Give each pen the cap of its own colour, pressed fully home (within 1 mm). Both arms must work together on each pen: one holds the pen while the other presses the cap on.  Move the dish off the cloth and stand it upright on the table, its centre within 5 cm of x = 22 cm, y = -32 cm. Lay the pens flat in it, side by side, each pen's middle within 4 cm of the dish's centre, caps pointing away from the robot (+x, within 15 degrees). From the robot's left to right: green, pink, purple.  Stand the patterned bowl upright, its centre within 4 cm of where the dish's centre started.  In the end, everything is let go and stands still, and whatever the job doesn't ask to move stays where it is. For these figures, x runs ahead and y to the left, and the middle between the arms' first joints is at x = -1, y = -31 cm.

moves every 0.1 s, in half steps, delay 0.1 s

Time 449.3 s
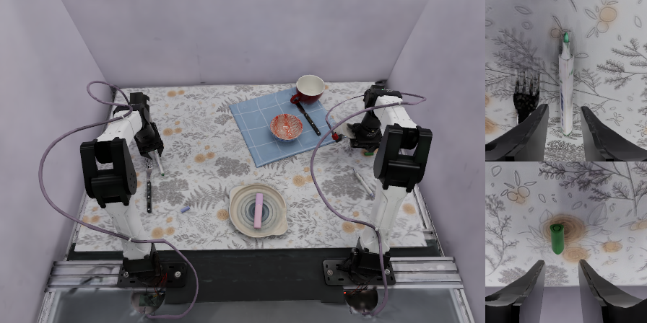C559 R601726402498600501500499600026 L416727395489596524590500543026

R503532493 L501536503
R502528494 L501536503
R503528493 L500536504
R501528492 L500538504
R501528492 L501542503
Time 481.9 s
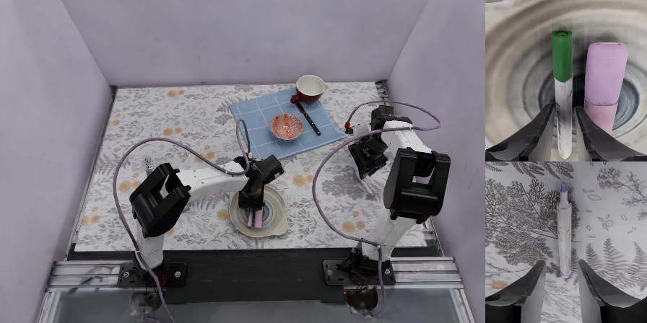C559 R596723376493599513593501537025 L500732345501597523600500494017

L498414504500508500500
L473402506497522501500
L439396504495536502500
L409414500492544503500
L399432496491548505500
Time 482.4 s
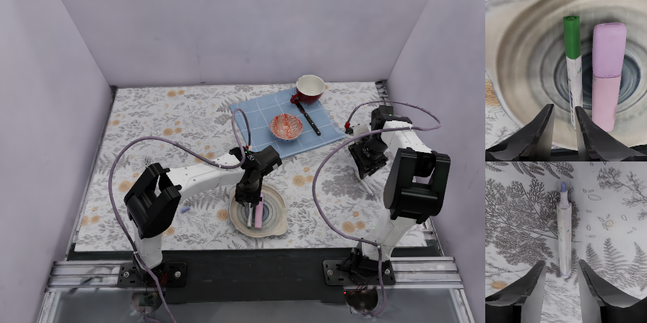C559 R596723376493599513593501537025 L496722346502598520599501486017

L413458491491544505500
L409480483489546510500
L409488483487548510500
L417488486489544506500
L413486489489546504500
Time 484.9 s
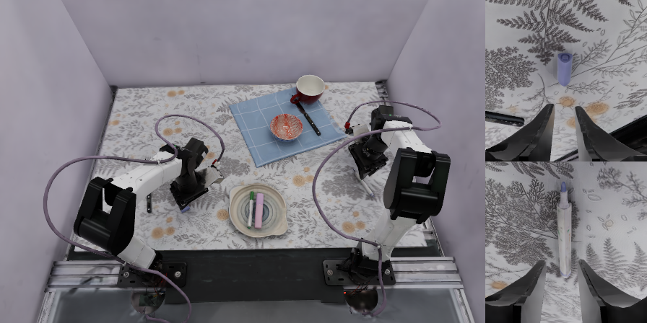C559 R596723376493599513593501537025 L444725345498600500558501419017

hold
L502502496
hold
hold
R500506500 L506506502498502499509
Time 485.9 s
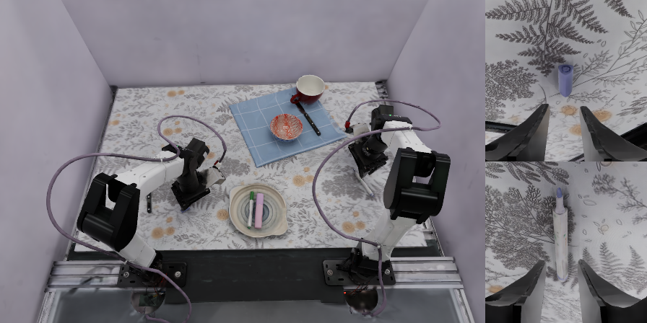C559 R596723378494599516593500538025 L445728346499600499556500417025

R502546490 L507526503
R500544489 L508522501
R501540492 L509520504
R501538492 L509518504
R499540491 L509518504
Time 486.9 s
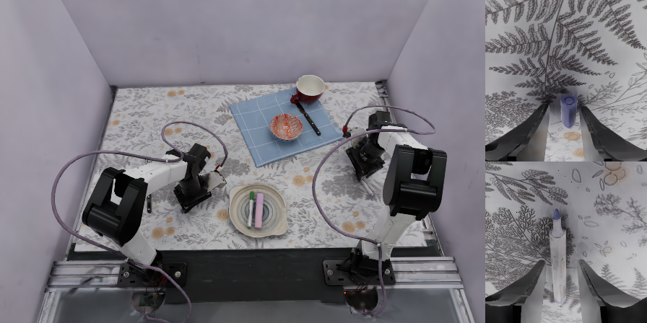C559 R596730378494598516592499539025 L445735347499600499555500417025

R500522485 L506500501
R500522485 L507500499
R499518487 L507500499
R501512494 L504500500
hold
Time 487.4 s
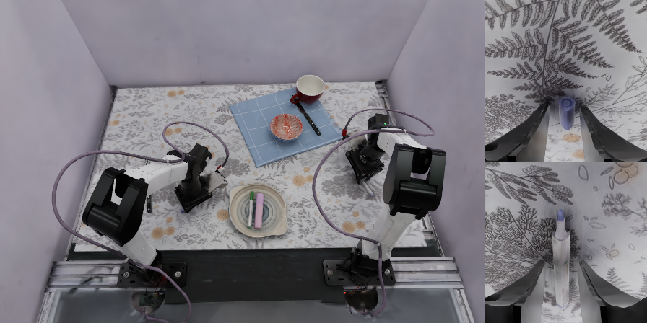C559 R596733376494599514592500539025 L446735347499600500554500416025

hold
hold
hold
hold
R499500497500500500474 L500500500500500500475
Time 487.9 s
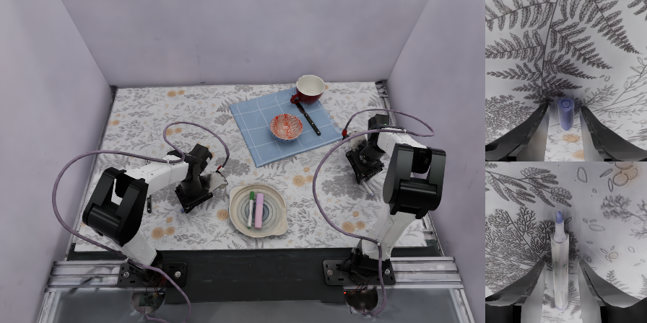C559 R596733377493599514592501539025 L446735347500600500554500416025

R499500497500500500474 L500500500500500500474
R497500497500500500483 L500500500500500500483
R497500497497500501489 L500500500500500500490
R497500497497500501489 L500500500500500500490
R497500497499500502489 L500500500500500500490
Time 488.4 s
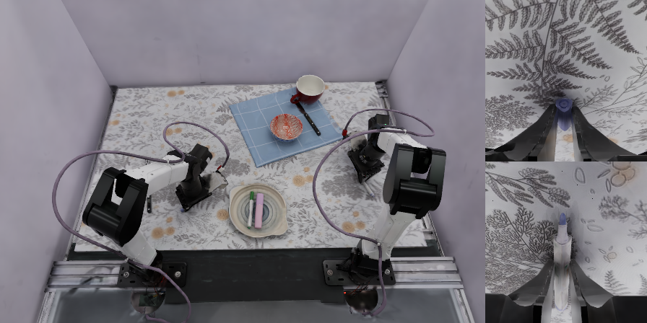C559 R596733377494599515592500539011 L446735347500600500554500416011

R495478496500504504490 L503478499499498497490
R493458495502506510490 L507456499495496496490
R479446489505514519490 L532440492490492487490
R468434484508520527490 L559426490488490477490
R466432492512522527490 L567430485487488475490
R454438486511526529490 L577436479482486471490
R444448478508528532490 L583440475479484469490
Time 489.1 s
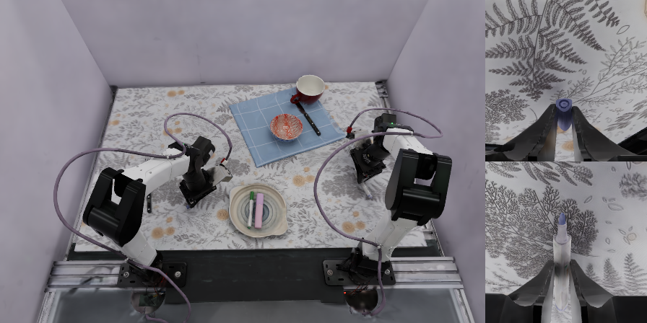C559 R593727374483597517594511533011 L453728347508600496555492417011

R442458473505526533490 L581446478480484472490
R432458471507528534490 L588450483478482471490
R426456475509528534490 L593454486475482472490
R427458477508528532490 L587456490475482472490
R418456482510526533490 L588454499478484471490
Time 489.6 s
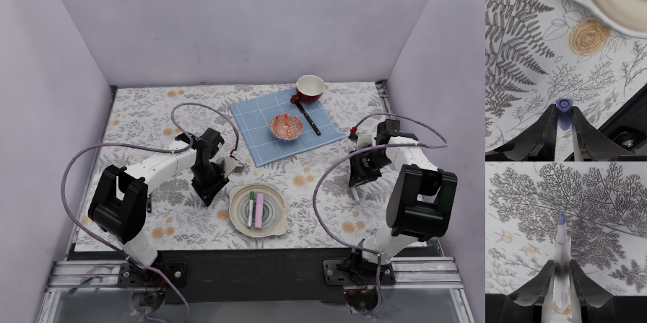C559 R583722366468592522594528520011 L468721346525596487558475423011

R412458486510526533490 L586452502478484471490
R402460484512524533490 L588452508478484471490
R398458489513524532490 L588452514479484469490
R398458495513524532490 L586452518477484468490
R398458499513524532490 L584450523477484468490
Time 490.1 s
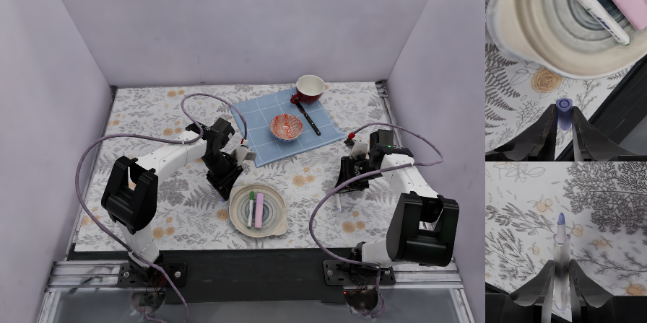C559 R568718359456585529590543509011 L483715348541589481559458431011

R425464507509522524490 L565458517481488474490
R424464509509522524490 L560458522482488475490
R420464513510522522490 L557456529481488474490
R405464509509520524490 L564450543480488472490
R425466511509518519490 L553456534482490475490
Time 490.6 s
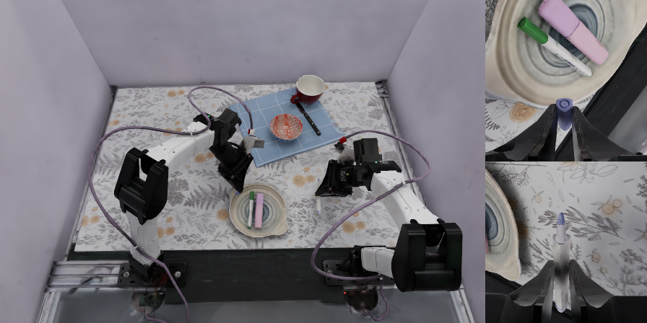C559 R553715355448578535584555502011 L494711353553581476557445439011

R428464521512520518490 L545458537482488475490
R426466525513524516490 L538454543481488474490
R412464523513524516490 L544448560480486470490
R428464526513520514490 L536456548482488475490
R430460535513522516490 L529458545481488474490
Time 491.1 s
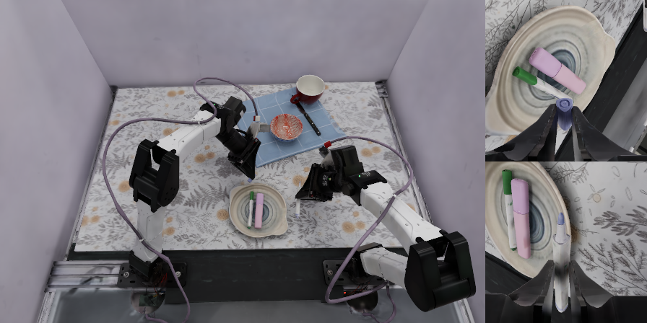C559 R537713352443573538578562499011 L503707363564572473552433446011

R426462540513524516490 L528454547479488473490
R412460538514524517490 L531448564479488469490
R424466535513518514490 L523456553483490473490
R426462544513522516490 L515458550481490474490
R422458554513524516490 L511454550479490473490
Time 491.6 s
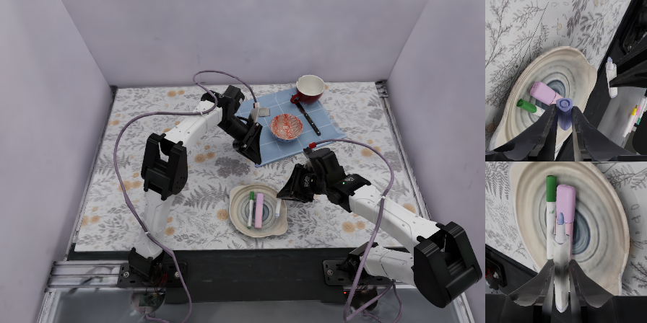C559 R524711352440569541574567496011 L508704374574561472546424455011

R406452557514522517490 L515448565479490469490
R416444553516518518490 L508456551481490472490
R417432567521520522490 L497460538478492475490
R423430573521520522490 L490460524479492478490
R420432574520518519490 L493456527482494475490
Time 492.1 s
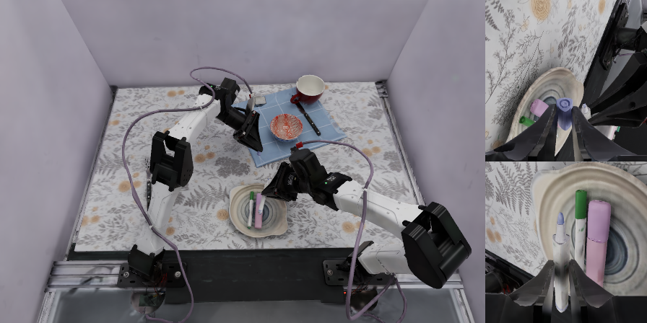C559 R513711355441567544571569490011 L510702385582550472539415464011

R421434566518514519490 L490462524484492478490
R437436556518514519490 L492464518486494481490
R455438555517512516490 L492470503489496484490
R465442555515512515490 L494470493493498486490
R472444555516510513490 L494474489494500489490
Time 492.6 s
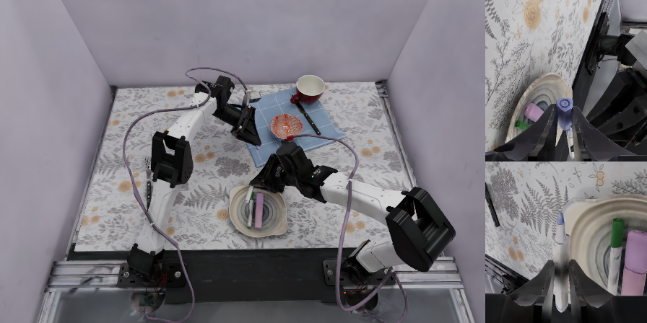C559 R504709361440564548568572488011 L509701388586542472534411471011

R474446554516508513490 L492470488498498490490
R478448551516508513490 L492452492506498487490
R480446552516508513490 L493452491506498487490
R479446554516508513490 L493442495510498487490
R479444550514506513490 L495438496511498485490
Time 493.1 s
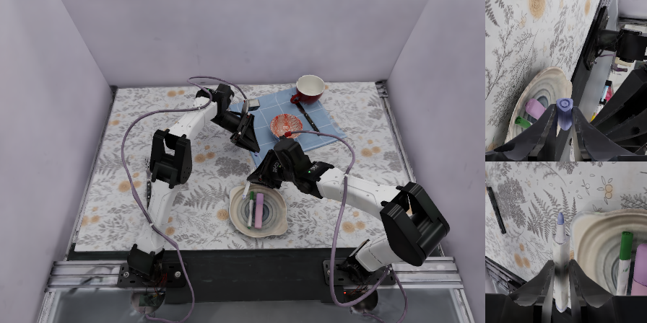C559 R503708365440563549567573488011 L508705385586542470536410476011

R480446546514506513490 L494438498510498487490
R482450538514506513490 L496440500508498486490
R484454532513506510490 L497440503508498486490
R485456530513504510490 L497444503507498488490
R483456530513504510490 L497444503507498488490
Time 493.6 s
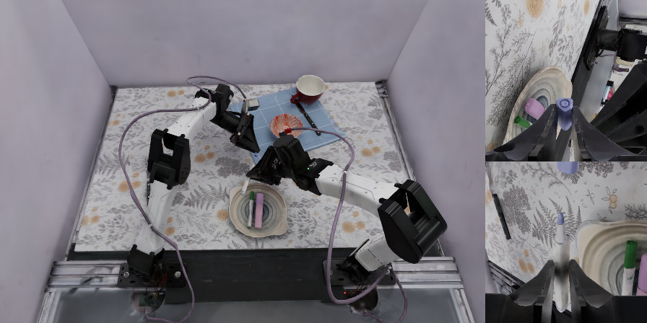C559 R502707367441562551567574487011 L508705385586541470535410475011

R484458526513504510490 L497444503507498488490
R489470519509504508490 L497448503507498490490
R497486512505504504490 L497460501504500491490
R501496507 L500482500
R502498505
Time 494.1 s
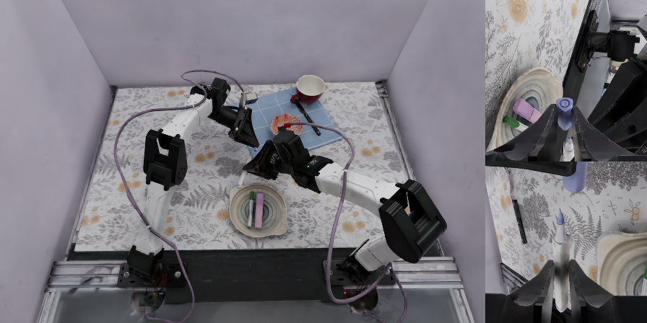C559 R500701370438557554563577491011 L507697385588538473530409472011

R503500503 L502508501
L502508501
L502510501
L500512500
L500514500
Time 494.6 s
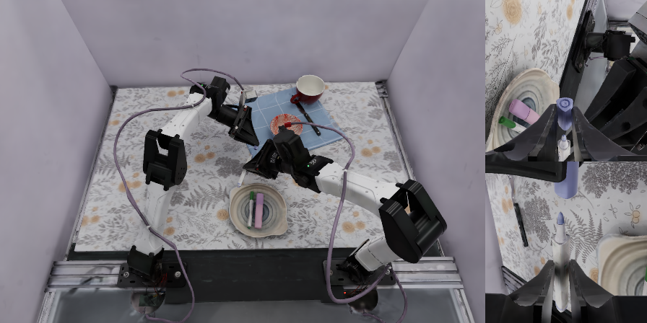C559 R500701371438556555562577491011 L507695385589537473529409472011

L500516500
L502516501
L500514500
L500510500
L500506500
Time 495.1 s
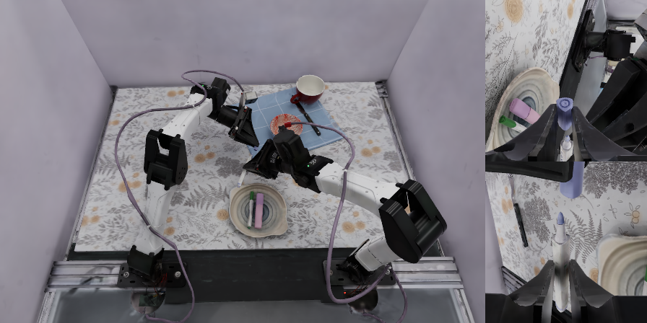C559 R500701371439556555563577491011 L507697385589537472530408473011

hold
hold
L496496500
L489488500
L489490495
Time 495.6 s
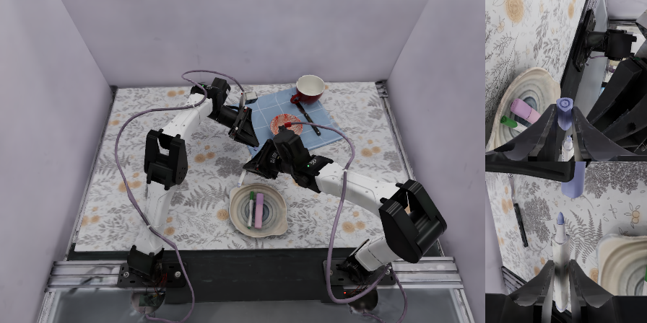C559 R500701371439556555563577491011 L507697385589537472530408473011

L491494492
L489498491
L488498488
L491488492
L492478499510498498490
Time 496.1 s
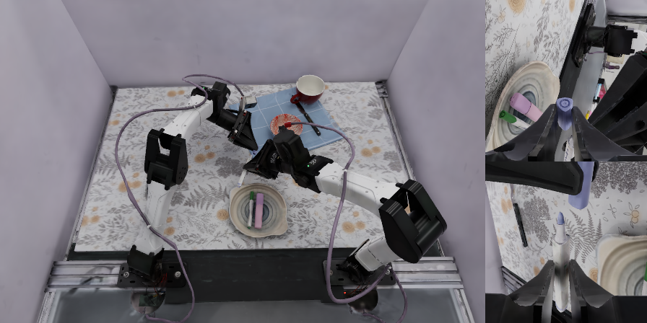C559 R500701371439557555563577490011 L506700383588537469531408477011

L495470502512498497490
L495466502512498497490
L495464502512498497490
L493464501512498497490
L495466502510498498490
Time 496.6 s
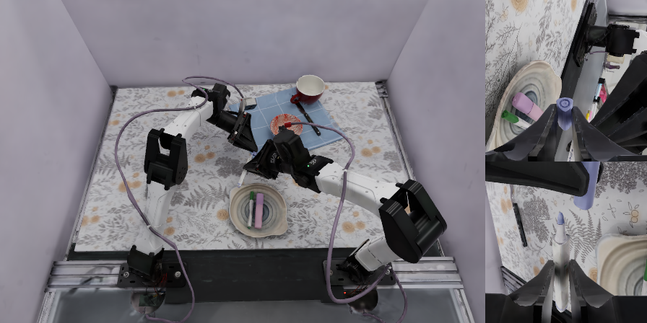C559 R500701371439557555563577490011 L506700383588537470531408476011

L495476502507498499490
L497494501
L500508500
L500512500
L500510500
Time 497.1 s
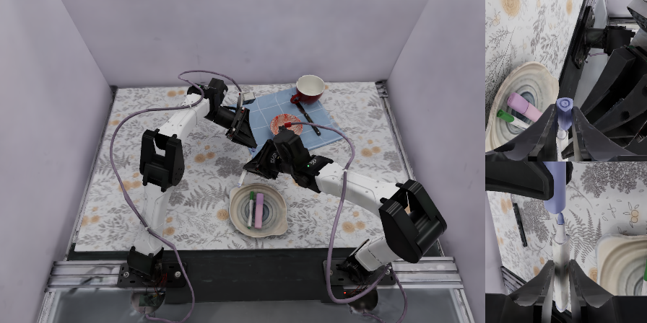C559 R500701371439557555563577490011 L505695383589537472529409472011

L502506501
L502506501
L502506501
L500506500
L500506500
L500506500
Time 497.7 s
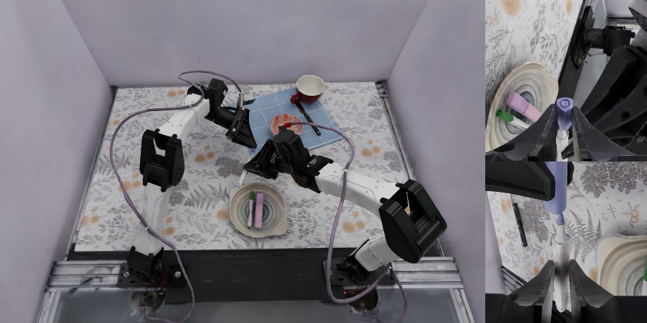C559 R500701371439557555563577490011 L505695383589537472530409472011

L503506503
L504506506
L501506503
L500506500
L500508500
L500508500
L500508500
L500508500
L500508500
L500508500
L500508500
L500506500
L501506498
L501506498
L501506498
L500504500
L502504501
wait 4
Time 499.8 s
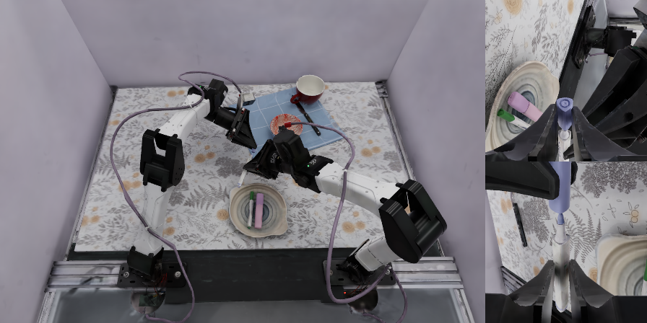C559 R500701371439557555563577490011 L505696383588537472530409473011

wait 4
L499500497
hold
L498500495
L497500492
L494498489
L495494487
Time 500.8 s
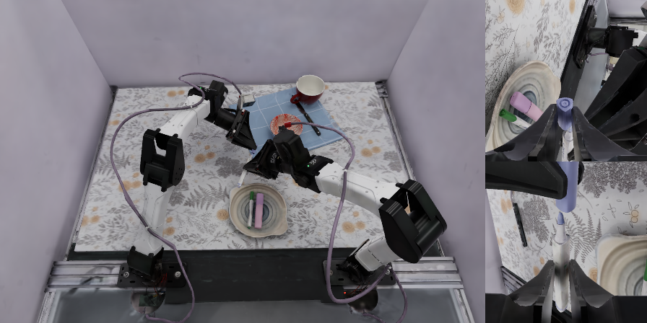C559 R500701371439557555563577490011 L505698383588538472531408474011

L496486489
L497478492507500499490
L498470495508500497490
L498470495508500497490
L498468495508500497490
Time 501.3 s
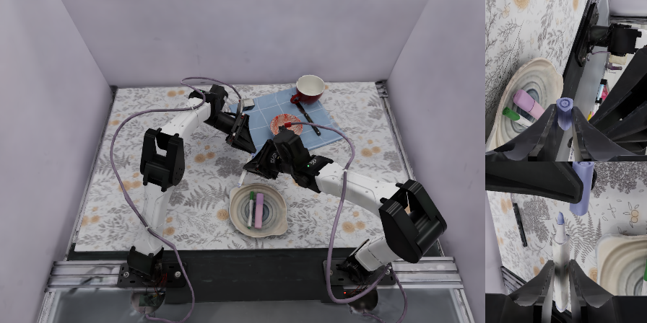C559 R500701371439557555563577490011 L505701382588538471531408476011

L498468495508500497490
L498468495508500497490
L500472496508500497490
L499482497
L501492498
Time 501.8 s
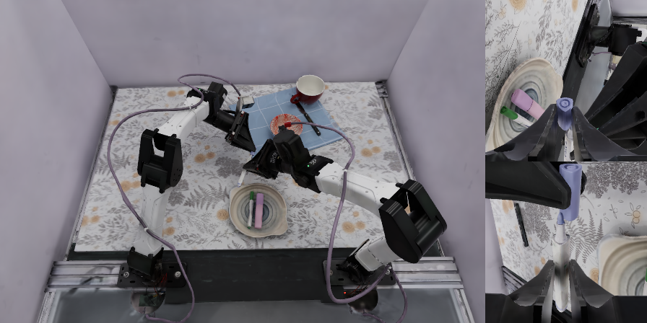C559 R500701371438556555562578491011 L504698382588539473531409472011

R503504499 L502494496
R503504499 L502494496
R503504499 L502494496
R503504499 L501494498
R503504499 L501494498
R503504499 L502494496
R503504499 L502494496
R503504499 L502494496
R503504499 L501494498
R503504499 L501494498
R503504499 L503492503
R503504499 L507492509
R501504498 L509492515
R503504499 L508488517
R503510499 L506490516
R503516497495500496490 L503506508491500501490
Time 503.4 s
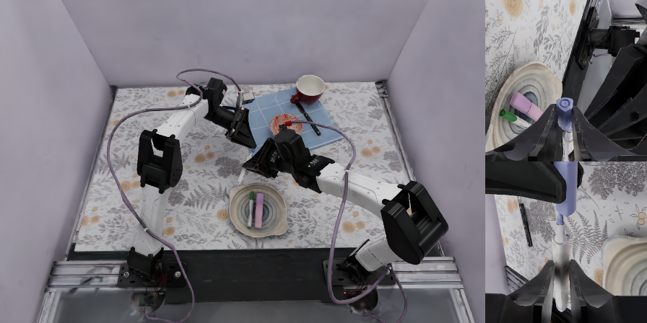C559 R500700371438556555562578491011 L505693383589537474529409469011

R498504504 L500530504491500505490
R495494507 L499546506492498509490
R494490508505500504490 L499548508493498510490
R492490508505500504490 L499548508493498510490
R492490508505500504490 L500546511496498509490
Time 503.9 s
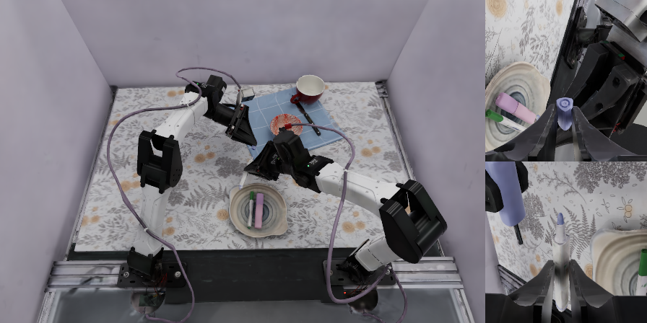C559 R501703370440559554564576489011 L505690382590535473527408471011

R495490507505500504490 L500546511496500509490
R496490505 L500546511496500509490
R497492503 L500544511497500507490
L500538511499498508490
L499526508501500507490
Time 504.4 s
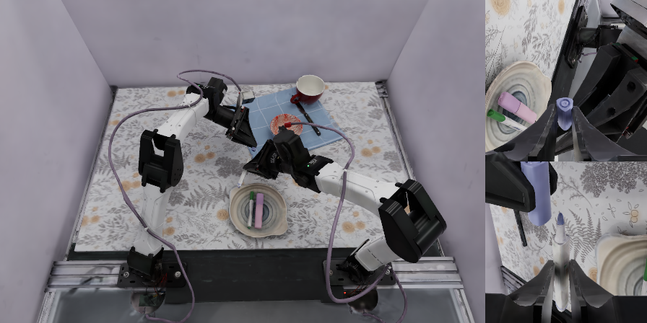C559 R500701371439557555563577490011 L505693382589535472528408474011

L499512506505500504490
L498508506
L498504506
hold
hold
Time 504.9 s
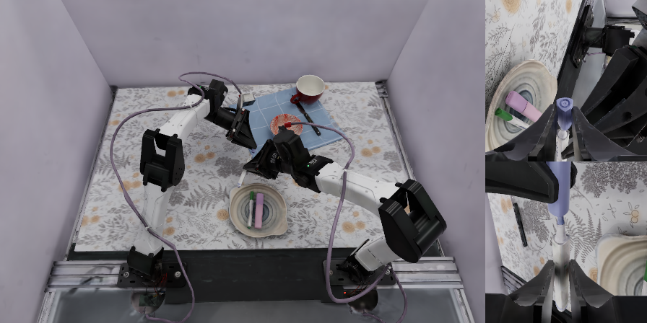C559 R500701371439557555563577490011 L505696383588537472530408474011

L501496503
hold
hold
hold
hold
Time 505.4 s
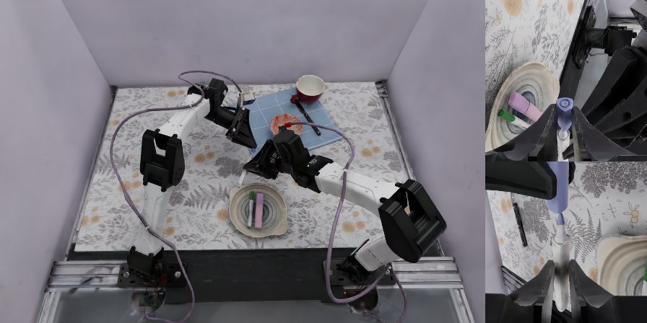C559 R500701371439557555563577490011 L505696383588537472530409472011

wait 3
L501500498
hold
L501500498
L500502496
L499502493
L498502490
L494504489
L495500487
L496494489
L498486490
L499480493
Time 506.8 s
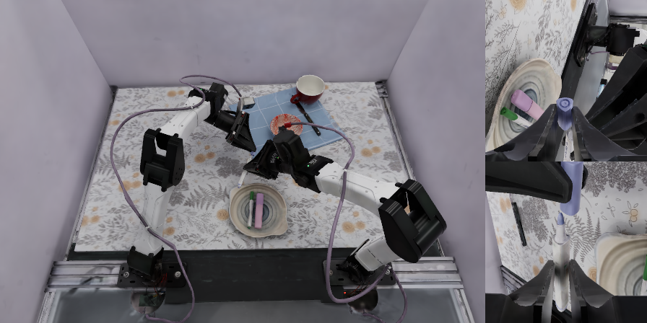C559 R500702371439557555563577490011 L505699382588538471531408475011

L499478493505500498490
L499478493505500498490
L499478493505500498490
L498478495505498498490
L500480496505500498490
L499484497
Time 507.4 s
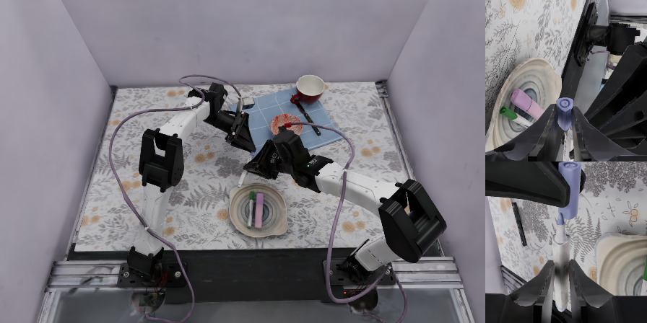C559 R500701371439557555563577490011 L504698382588538472531409473011

L501488498
L499490497
L501490498
L501490498
L501490498
L501490498
R503504499 L501492498
